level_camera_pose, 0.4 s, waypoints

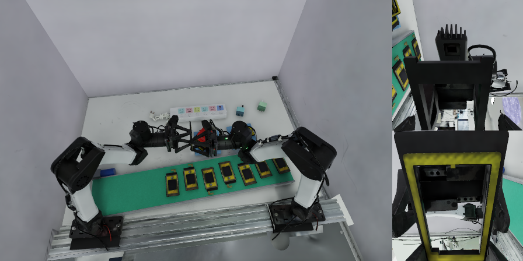R -28 754 422, -100 2 -7, 2 100 -2, 57. L -49 750 453, 100 1 5, 1 -100 -1, 83. Camera 967, -2 84 55, 100 3 0
R493688355400502493502600498057 L488688363600501505501400499083

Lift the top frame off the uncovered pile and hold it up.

R493688356400502493502600499040 L488688363600501506501400499078
